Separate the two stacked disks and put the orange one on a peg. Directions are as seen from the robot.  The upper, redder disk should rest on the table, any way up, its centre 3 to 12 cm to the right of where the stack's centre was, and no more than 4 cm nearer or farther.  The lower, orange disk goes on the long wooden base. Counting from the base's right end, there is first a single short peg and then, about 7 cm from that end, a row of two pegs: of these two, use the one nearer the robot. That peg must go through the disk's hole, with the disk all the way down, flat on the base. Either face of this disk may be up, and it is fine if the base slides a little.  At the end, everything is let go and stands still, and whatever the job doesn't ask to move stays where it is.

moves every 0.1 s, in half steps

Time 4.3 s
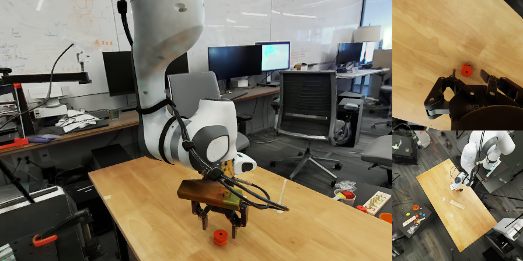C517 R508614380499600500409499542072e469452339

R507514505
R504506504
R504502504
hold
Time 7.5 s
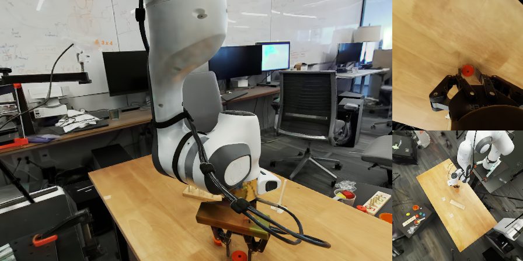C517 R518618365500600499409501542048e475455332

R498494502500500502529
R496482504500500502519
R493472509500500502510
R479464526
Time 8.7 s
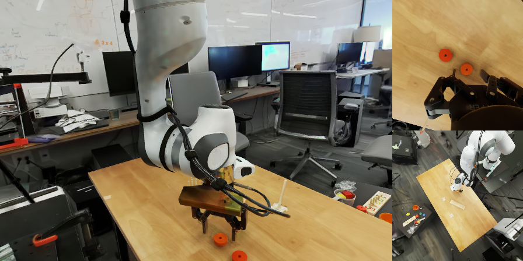C517 R508617382500600502408499538071e470455340

R503504490496510500500
R503500494496508500500
R502498496496508500500
R501498494496508500500
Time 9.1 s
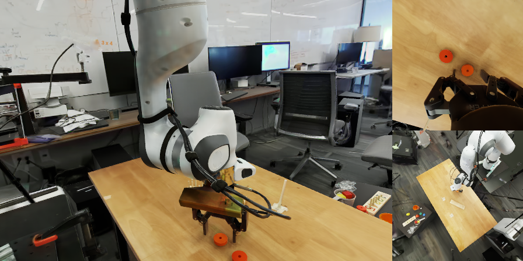C517 R508618381500600501408499539071e470456340

R499498494496508500500
R499498494496506500500
R498498496
R498496496
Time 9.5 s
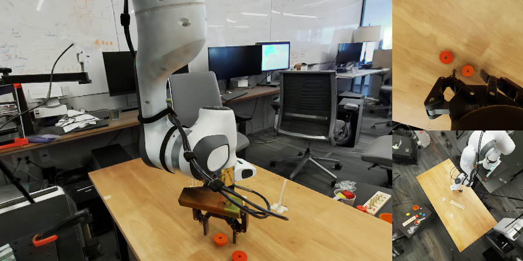C517 R508618381500600500409500541071e470456341

R498496496
R500496498
R502496498
R502496498
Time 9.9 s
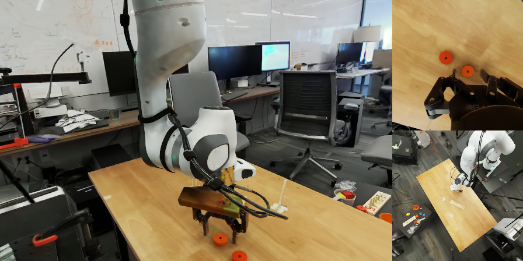C517 R508618380500600499409500542071e470456341

R500496498
R498496498
R500494498
R500494496
R500494496
R500496496
R498496496
R498496496
R498496496
R498498496
R498498496
R498498496
R496498496
R496498496
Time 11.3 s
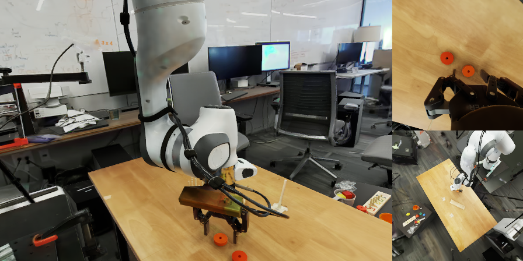C517 R508618380500600499409500542071e469455341

hold
hold
hold
hold
hold
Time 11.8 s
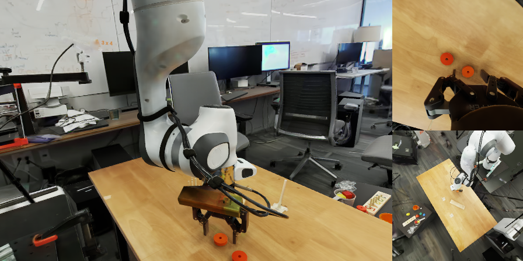C517 R508618379500600499409500542071e469455341

R500502502502500500460
R500502502502500500460
R500502504502500500460
R500502504502500500460
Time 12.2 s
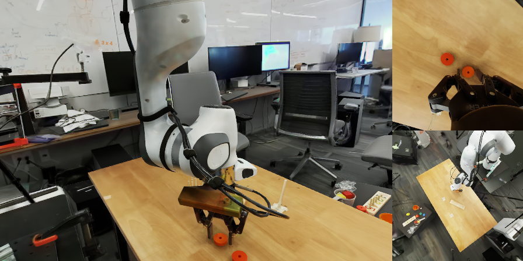C517 R508618379499600499409500542044e469455341

R500500504502500500460
R500500504502500500460
R501482508502500500464
R503462510500500498464
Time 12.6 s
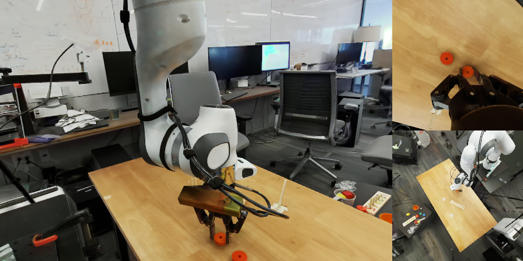C517 R508617380499600500409500542036e469454340

R506432534500500498464
R508410554
R510406592
R513412623
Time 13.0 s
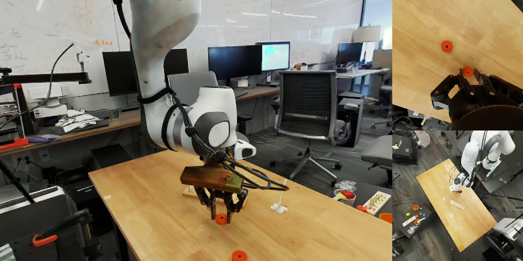C517 R510606389501600502408500540036e466449340

R520438651494504503490
R524468668494506503490
R524502654496506502490
R524532636496508502490
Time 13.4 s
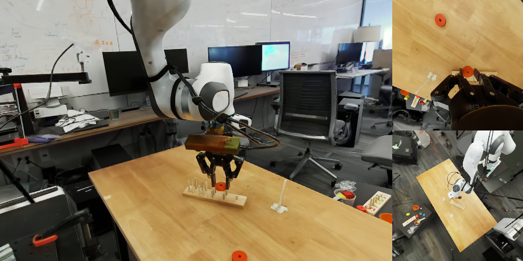C517 R512596411501600502408500539036e462449345

R522556598496508502490
R521568568496508502490
R517562543496508502490
R513552529496508502490
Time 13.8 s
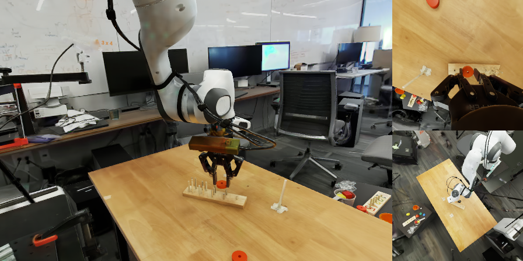C517 R513601420501600502408500539036e463456350

R510538519494508503490
R508526515494506501490
R505518514496506500490
R503516514496506500490
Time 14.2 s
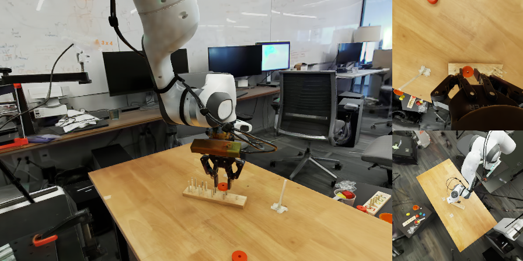C517 R515604421500600502408500539036e464459351

R503516512496506500490
R501516510496506500490
R501516510496506500490
R503512506
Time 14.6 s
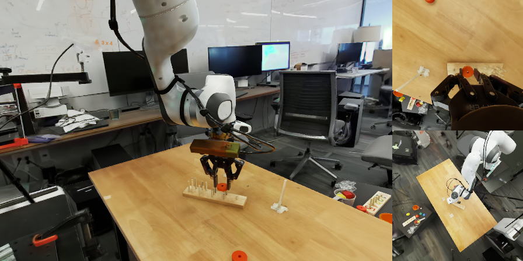C517 R514605422500600501409499541036e464460351

R506508501
R506502499
R504498498
R502496498
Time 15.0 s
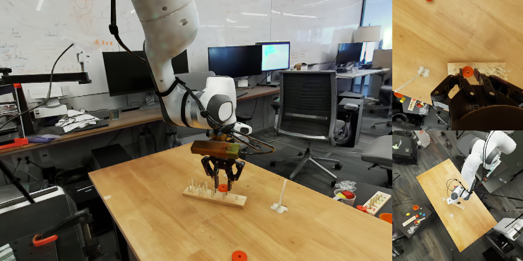C517 R515606423500600500409500542036e464462353

R500496498
R498498498
R498498498
R498498498
R498498498
R498498498
R498498498
R498506496
R497514494
R497516494
R497520494
R500518496
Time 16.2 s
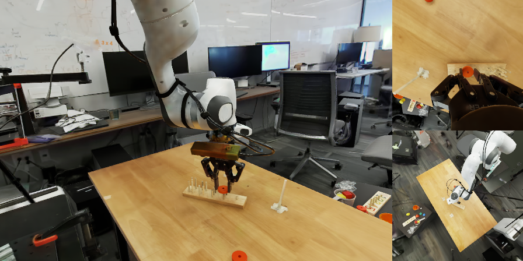C517 R515607422500600499409500542036e464463353

R502514498
R502512502
R504510504
R504510504
R504510504
R504510504
R504510504
R505510506
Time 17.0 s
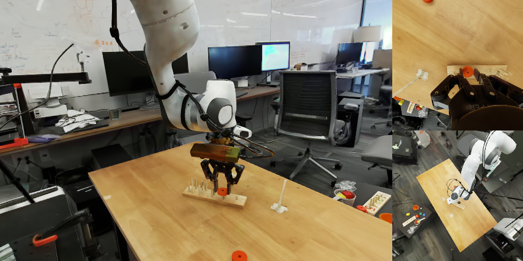C517 R514608421499600499409500542036e464463353

R507510505
R507510507
R507508505
R504506504
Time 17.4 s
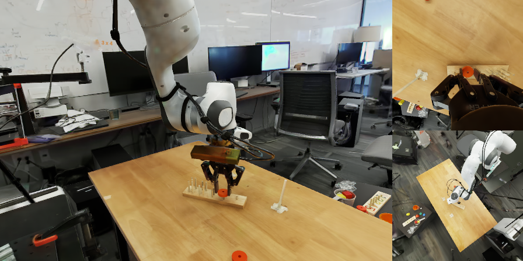C517 R514610422499600499410500543036e464464353

R502504504
R502502504
R502502504
R502504502
R500504502
R500506500
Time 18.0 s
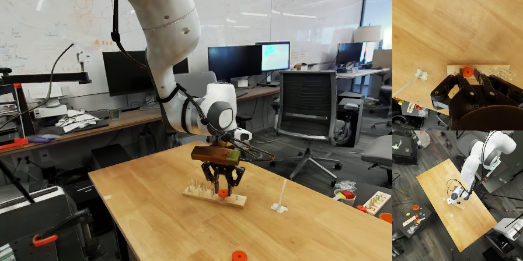C517 R515610422500600500410500543036e465465353

R500506502
R502510502
R502512502
R502514502
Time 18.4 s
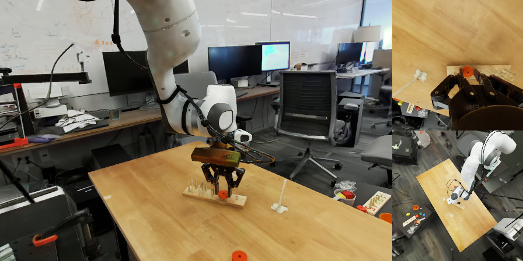C517 R515611422500600500410500543036e465466353

R502516502
R502516500
R500514500
R500510500
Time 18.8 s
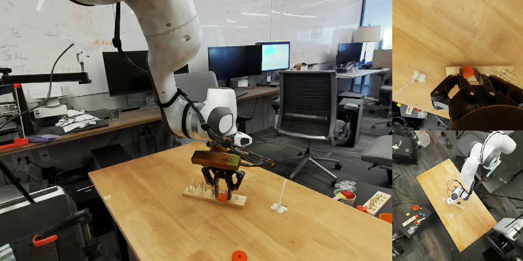C517 R515614422499600500410500543036e465468354

R500508500
R502504500
hold
hold
hold
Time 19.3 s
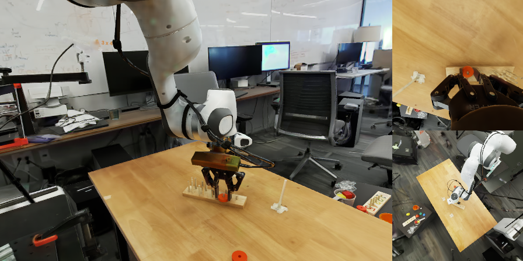C517 R515614422500600500410500543036e465468354

R500500500500498500514
R500500500500498500510
R500498500500498500510
R500496500
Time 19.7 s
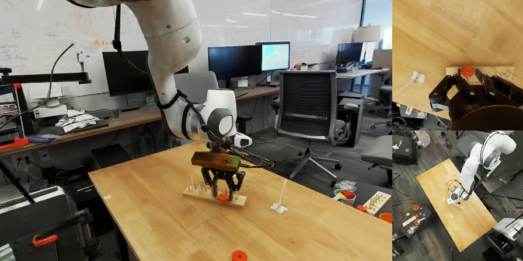C517 R515615422500600500410500543046e465468354

R498486498
R496478496
R493458493
R491438489
R486416485
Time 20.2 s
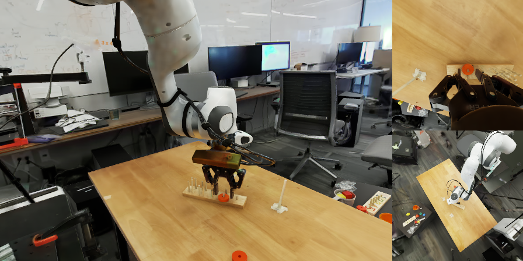C517 R516612423501600501410500543046e465466354

R480402478
R471400469496498502538
R464402462494498505538
R460420460495500507535
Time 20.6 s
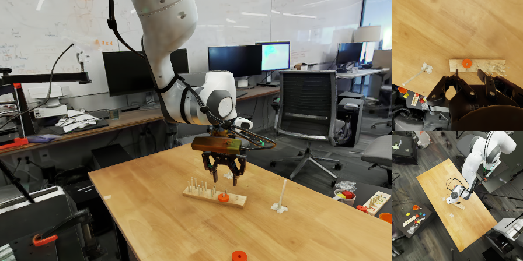C517 R517601423503600502409502542062e463459352

R460434460495500507526
R462454464495500507517
R464468468495500507508
R469476471495500507500
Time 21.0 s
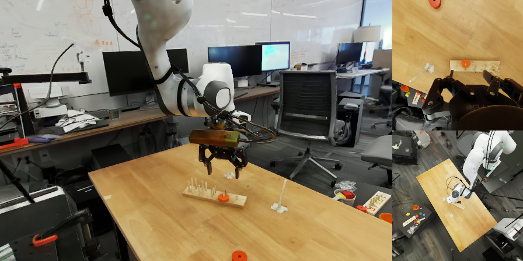C517 R515597422503600501409502542083e461454350

R471480475497502506500
R473480477497502506500
R476478478497502506500
R478480482497502506500
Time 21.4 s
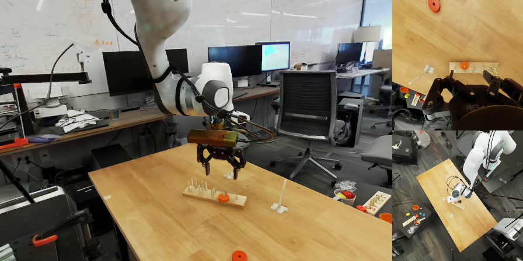C517 R513596420502600500409501541083e461453350

R484482486
R491490491
R496498496
R498504500
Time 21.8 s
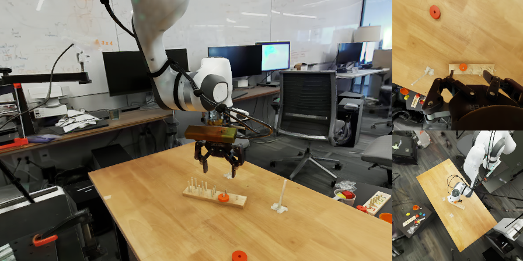C517 R512593418500600499409500542083e460450348

R500506504
R503506506
R503506506
R503506506
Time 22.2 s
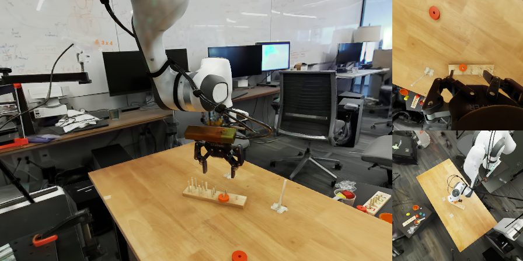C517 R511594418500600499409500542083e460450348

R505506506
R505506506
R505506506
R505506506
R505504506
R505504506
R505504508
R505502506
R502502504
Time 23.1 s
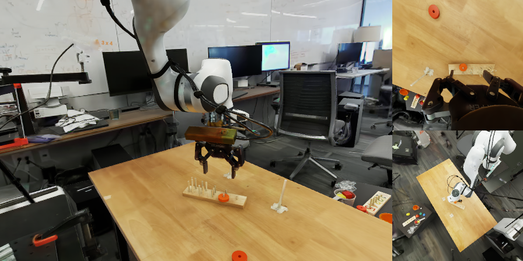C517 R512594418500600499409500542083e461450348

hold
hold
hold
hold
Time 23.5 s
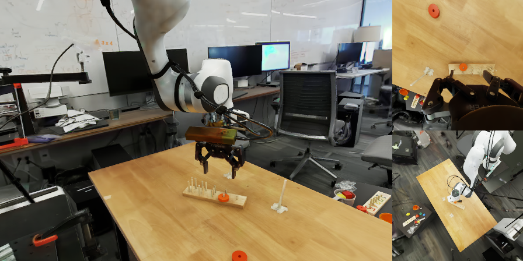C517 R512594419500600499409500542083e461451348

hold
hold
hold
hold
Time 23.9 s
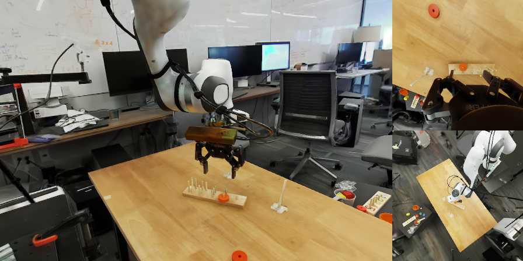C517 R512594419500600499409500542083e461451348

done
